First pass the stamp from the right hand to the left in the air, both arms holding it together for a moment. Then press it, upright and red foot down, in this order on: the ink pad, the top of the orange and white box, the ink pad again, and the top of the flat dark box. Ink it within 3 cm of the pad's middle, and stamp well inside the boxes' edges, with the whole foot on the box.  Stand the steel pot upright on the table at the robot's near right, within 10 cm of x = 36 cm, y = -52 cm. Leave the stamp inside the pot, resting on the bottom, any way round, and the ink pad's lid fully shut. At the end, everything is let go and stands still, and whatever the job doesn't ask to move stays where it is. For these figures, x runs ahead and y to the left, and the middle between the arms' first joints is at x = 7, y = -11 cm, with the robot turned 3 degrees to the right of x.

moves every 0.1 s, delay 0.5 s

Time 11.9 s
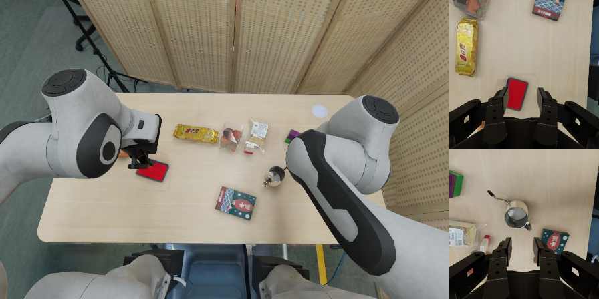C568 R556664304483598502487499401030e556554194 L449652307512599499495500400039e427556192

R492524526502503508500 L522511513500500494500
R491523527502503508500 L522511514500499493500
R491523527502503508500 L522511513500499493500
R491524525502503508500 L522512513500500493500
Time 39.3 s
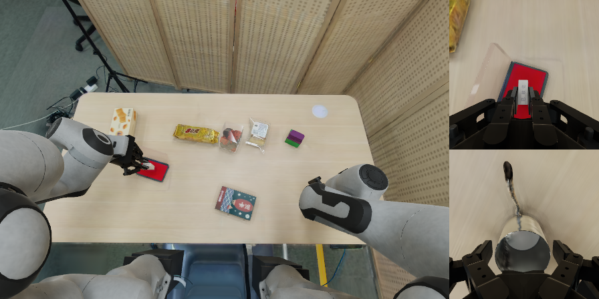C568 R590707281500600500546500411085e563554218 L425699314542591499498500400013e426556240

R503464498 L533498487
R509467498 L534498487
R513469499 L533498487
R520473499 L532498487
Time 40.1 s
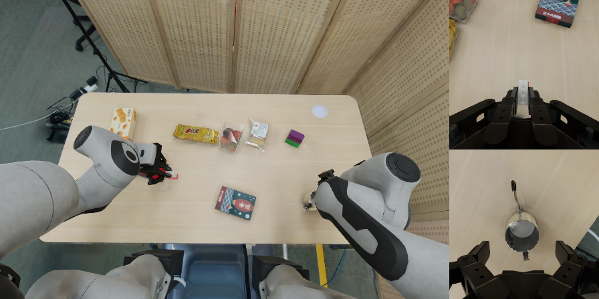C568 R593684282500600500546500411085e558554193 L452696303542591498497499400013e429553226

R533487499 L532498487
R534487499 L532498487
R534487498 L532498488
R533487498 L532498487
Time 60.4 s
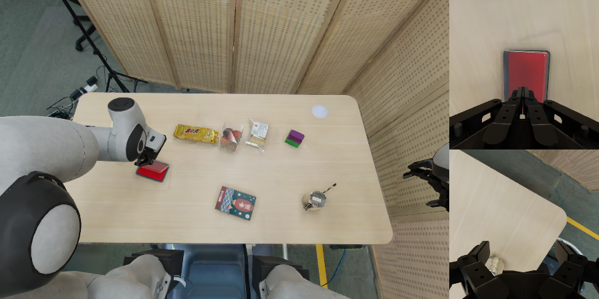C568 R645659280500600500546500411085e565553203 L425708318495598483470482406001e431560249

L498504498
L499504499
L499504499
L500503500
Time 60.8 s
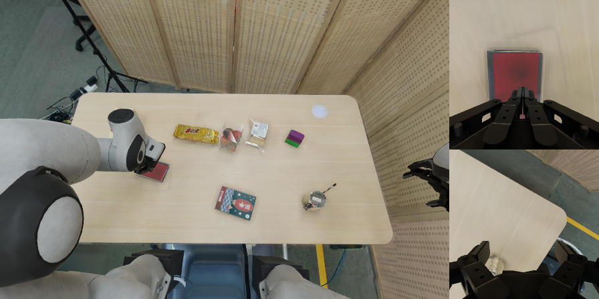C568 R645659280500600500546500411085e565553203 L424714313495598483470483406001e431561251

L500499500
L500496500
L500486500
L500476499
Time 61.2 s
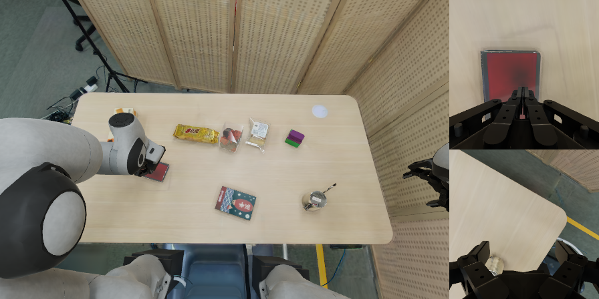C568 R645659280500600500546500411085e565553203 L423716312494598484470483406001e431561252

L500466498500500500540
L499464498499500500540
L500465498499500500540
L500466499500500500540
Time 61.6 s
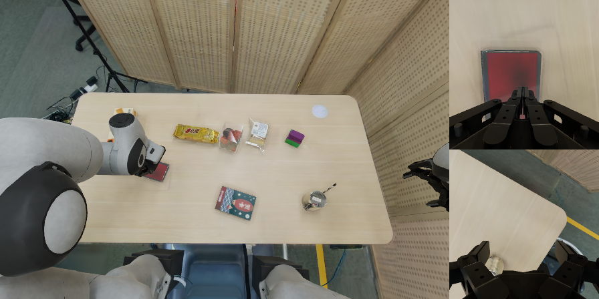C568 R645659280500600500546500411085e565553203 L423714313495599484470483406001e430560250

L500472499500500500540
L500477498499500500540
L500489498499500500540
L500497499500500500538
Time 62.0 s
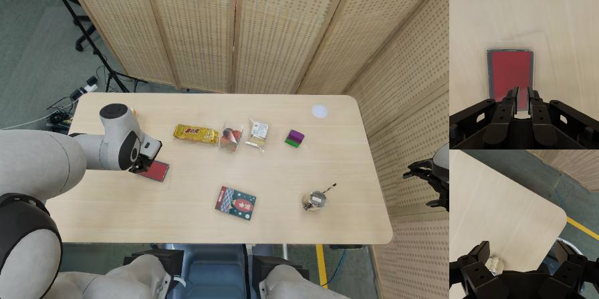C568 R645659280500600500546500411085e565553203 L423700313495598484470483406021e429556239

L500501499500500500530
L500501500500500500521
L500500500500500500513
hold
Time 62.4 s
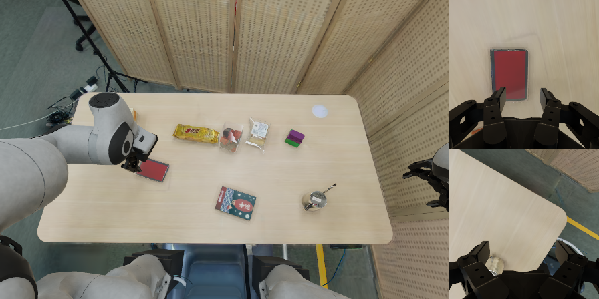C568 R645659280500600500546500411085e565553203 L423690313495598483470483406055e428554231

hold
hold
hold
hold
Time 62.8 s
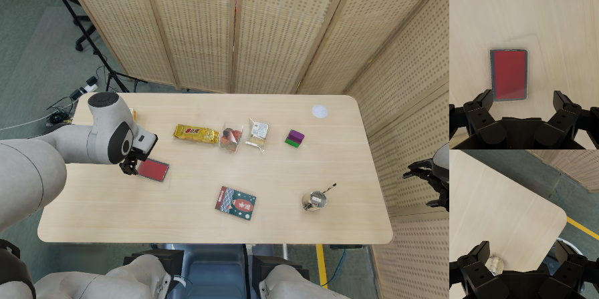C568 R645659280500600500546500411085e565553203 L423691312495598483469483406085e428554231

hold
hold
hold
hold
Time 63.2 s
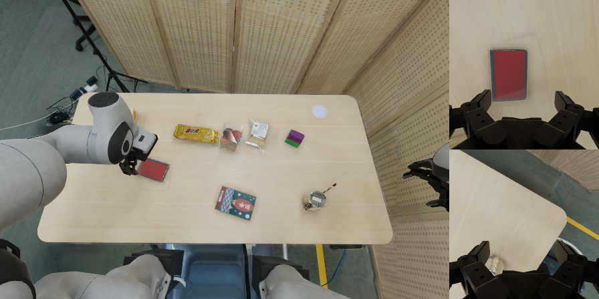C568 R645659280500600500546500411085e565553203 L423691312495598483469483406085e428554231

hold
hold
hold
hold
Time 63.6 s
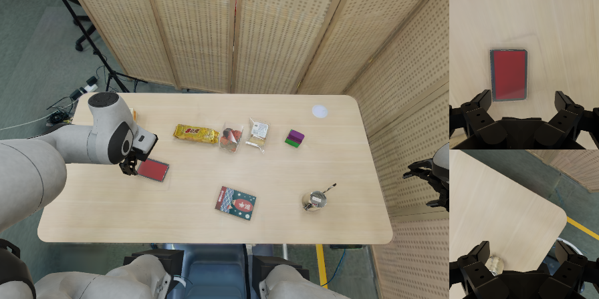C568 R645659280500600500546500411085e565553203 L423691312495598483469483406085e428554231

done
